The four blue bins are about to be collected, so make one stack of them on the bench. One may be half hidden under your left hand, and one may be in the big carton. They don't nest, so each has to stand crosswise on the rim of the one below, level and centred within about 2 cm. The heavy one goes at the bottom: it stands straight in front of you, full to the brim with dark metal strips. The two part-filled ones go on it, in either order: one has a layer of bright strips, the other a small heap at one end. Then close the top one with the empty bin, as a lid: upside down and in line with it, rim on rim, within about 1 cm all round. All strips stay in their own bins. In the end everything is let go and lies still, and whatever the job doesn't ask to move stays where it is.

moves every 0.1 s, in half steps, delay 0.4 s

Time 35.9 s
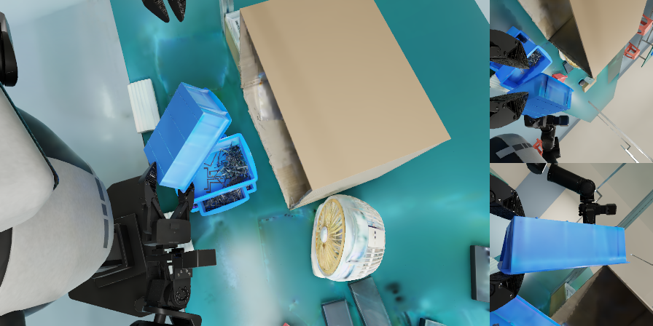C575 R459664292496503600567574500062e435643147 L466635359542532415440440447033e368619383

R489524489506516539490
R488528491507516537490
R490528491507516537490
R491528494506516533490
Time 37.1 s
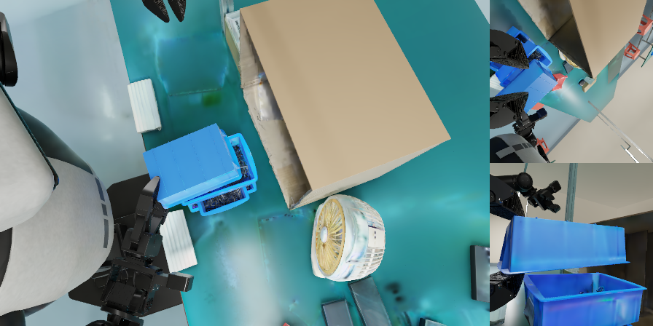C575 R454676287526499597508600499062e412642148 L466635359542532415440440447033e368619383

R500508500502504507490
hold
hold
hold
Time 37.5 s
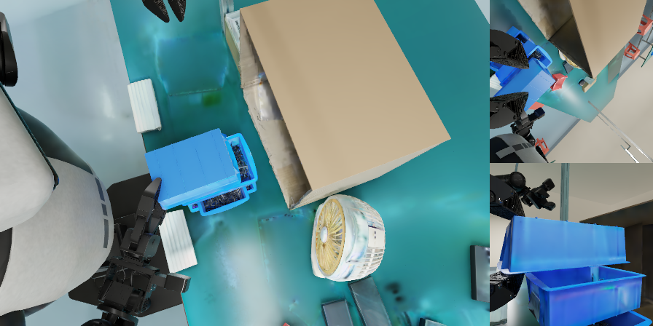C575 R454678286529500596502600500062e410642149 L466635359542532415440440447033e368619383

hold
hold
hold
R501508498
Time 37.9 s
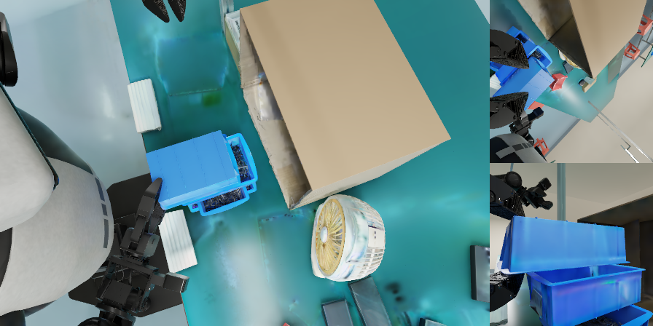C575 R454679286530500595500600500062e409643150 L466635359542532415440440447033e368619383

R501512498499498498490
R501514498
R501510498
R499512498
R499512498
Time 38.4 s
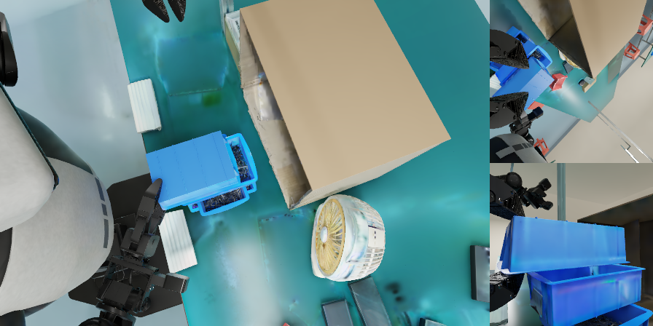C575 R454680286530500595500600501062e409643150 L466635359542532415440440447033e368619383

R500510500
R500504500500498500514
R499500502500498500512
R500500500500500500511
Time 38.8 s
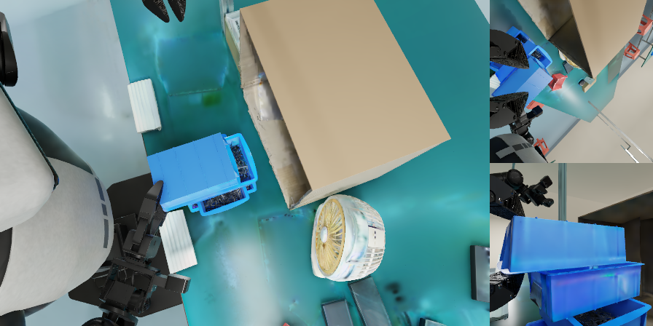C575 R454682286529500596500600500062e410643150 L466635359542532415440440447033e368619383

R500500500500500500505
hold
hold
hold
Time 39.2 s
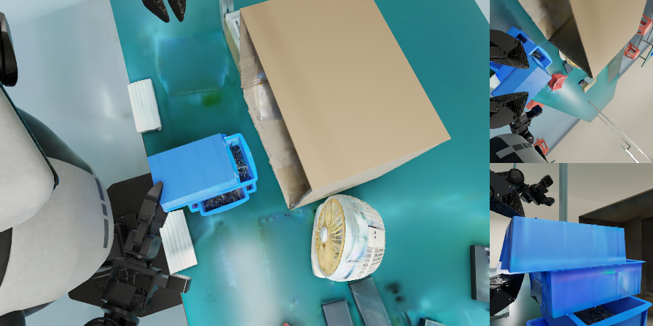C575 R454683286529500596500600500070e410644150 L466635359542532415440440447033e368619383

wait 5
R470502496
R440502492
R448502494
R475522508
R491540518
R500542516
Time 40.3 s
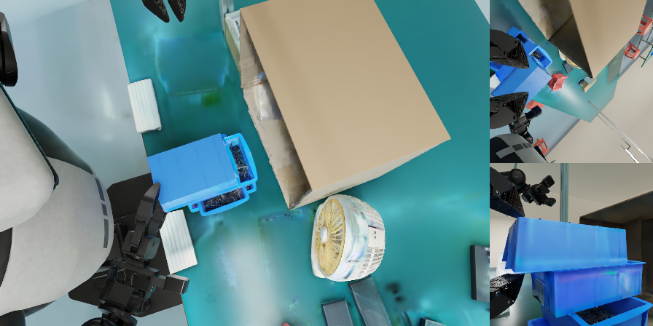C575 R451683285529500596501600500073e409643150 L466635359542532415440440447033e368619383

R514530510
R532514511
R540504513e504518516
R541500511e504516516
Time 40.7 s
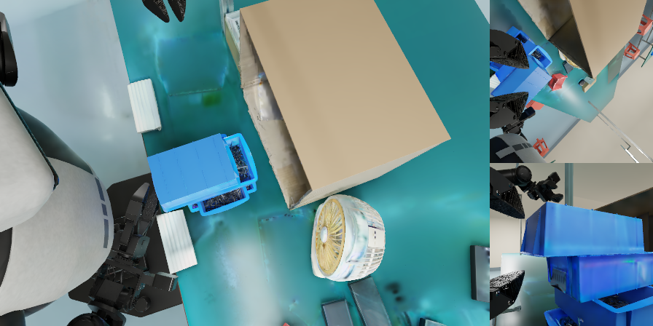C575 R445688286528500596500600500073e406644152 L466635359542532415440440447033e368619383

R535500507
R527500507
R521500506
R519502505
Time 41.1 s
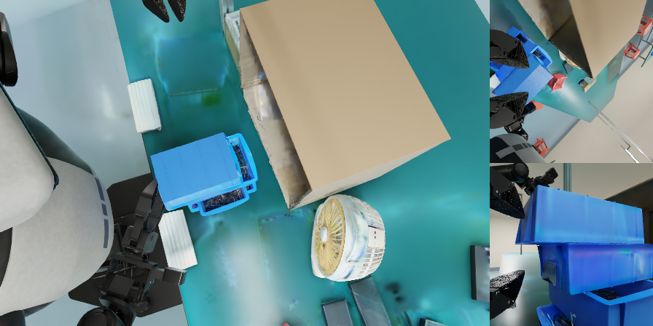C575 R450691289528500596500600500073e407648155 L466635359542532415440440447033e368619383

R515502504
R515500504
R514500504
R515500504
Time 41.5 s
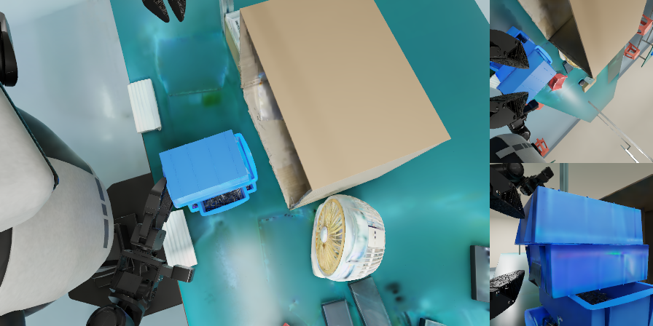C575 R455691290528500596500600500073e408650157 L466635359542532415440440447033e368619383

R514502504
R510500501
R506500500
R504500499
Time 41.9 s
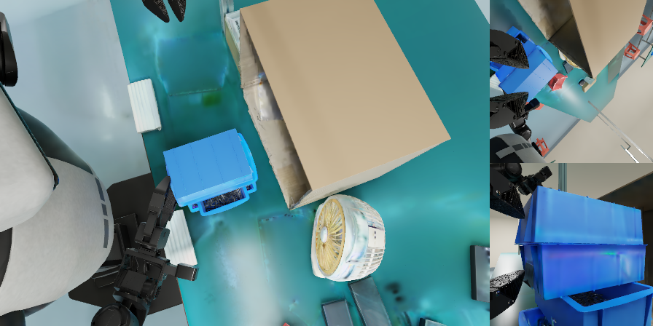C575 R457691291528500596500600500073e409651158 L466635359542532415440440447033e368619383

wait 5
R481500478
R462500455
R460506463
R468500467498498501519
R472492464500500500519
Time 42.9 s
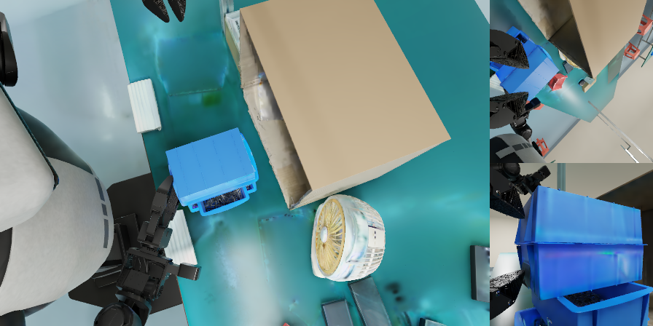C575 R458691290529499596500600500073e409651157 L466635359542532415440440447033e368619383

R469494461500498500515
R473496468500498500507
R480496476
R482498481
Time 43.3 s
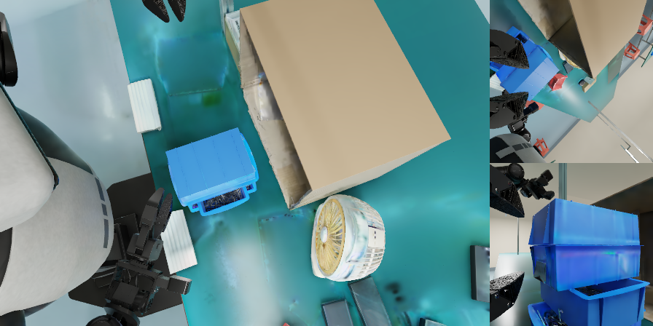C575 R453690283529500596500600500081e408645152 L466635359542532415440440447033e368619383

R488498482
R491496485
R493496488e493488494
R493496488e493488494
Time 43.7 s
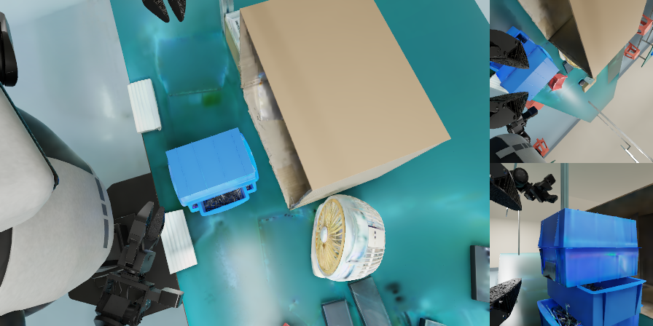C575 R449690277529500596500600500092e407640148 L466635359542532415440440447033e368619383

R494498490
R492496490
R494498492
R495498495
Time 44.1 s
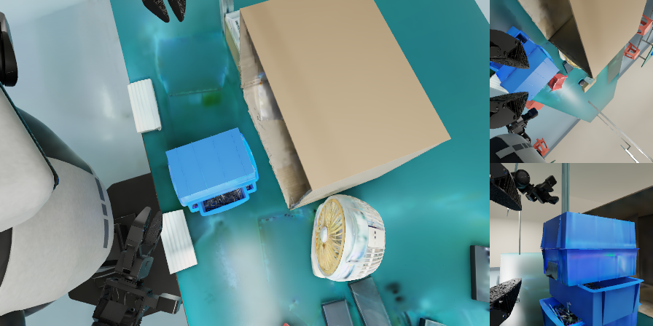C575 R448689274529500596500600500092e407637146 L466635359542532415440440447033e368619383

R494498498
R494498498
R496500501
R496500501
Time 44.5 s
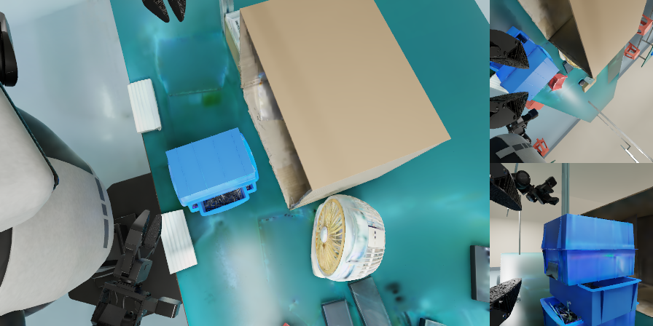C575 R448689272529500596500600500092e407636146 L466635359542532415440440447033e368619383

R496500501
R496500499
hold
hold
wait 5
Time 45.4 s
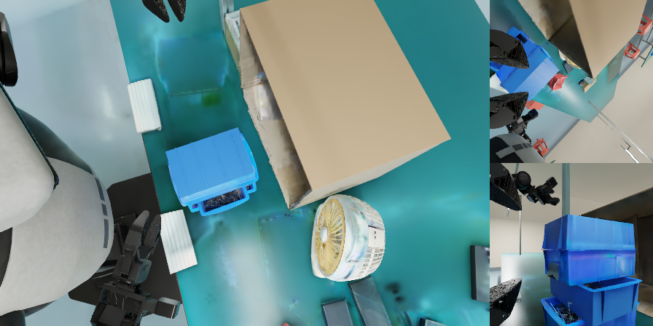C575 R447689272529500596500600500092e407635145 L466635359542532415440440447033e368619383

hold
hold
hold
hold
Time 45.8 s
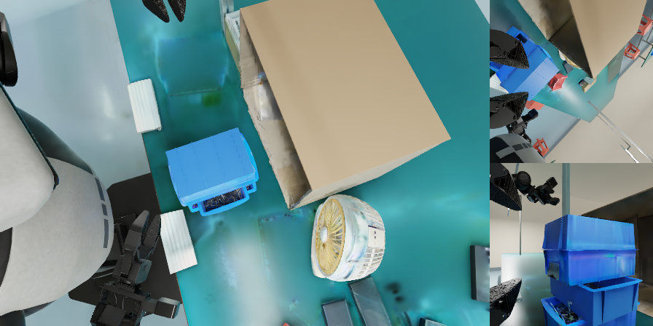C575 R447689272529500596500600500092e407635145 L466635359542532415440440447033e368619383

hold
hold
hold
hold
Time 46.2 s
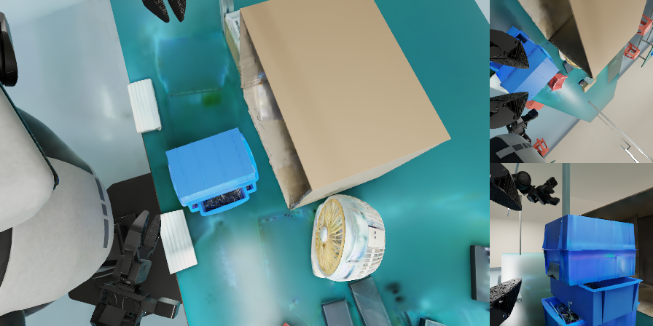C575 R447689272529500596500600500092e407635145 L466635359542532415440440447033e368619383

done
